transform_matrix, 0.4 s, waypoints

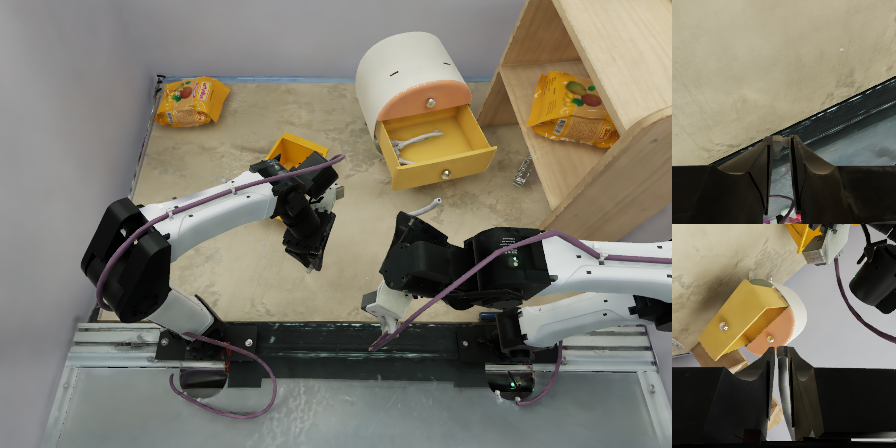R 144 -70 275, 64 37 -67, 19 77 61, 13. L 151 86 95, -3 -27 -96, -34 -90 27, 18. Camera -168 31 879, 46 1 -89, 1 -100 -1
right matrix: -0.743 0.194 0.640 0.144 0.521 0.768 0.373 -0.070 -0.419 0.611 -0.672 0.275; gripper: 0.013
left matrix: 0.940 -0.339 -0.027 0.151 -0.333 -0.902 -0.275 0.086 0.068 0.267 -0.961 0.095; gripper: 0.018

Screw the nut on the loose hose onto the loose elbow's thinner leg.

right matrix: -0.743 0.192 0.641 0.144 0.524 0.762 0.380 -0.069 -0.416 0.618 -0.667 0.278; gripper: 0.000
left matrix: 0.759 -0.580 0.295 0.180 -0.538 -0.814 -0.218 0.095 0.367 0.007 -0.930 0.037; gripper: 0.000
